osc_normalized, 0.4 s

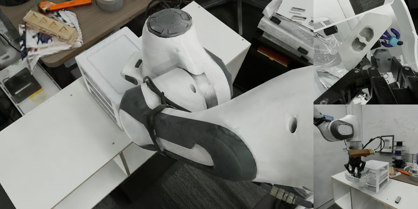R 532 -64 135, 1 0 -100, -93 38 -1, 27. Camera 315 141 786, 35 -30 -89, -65 -76 0

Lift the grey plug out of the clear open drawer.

[-0.008, -0.017, 0.145, -0.004, -0.009, -0.016, 1.00]
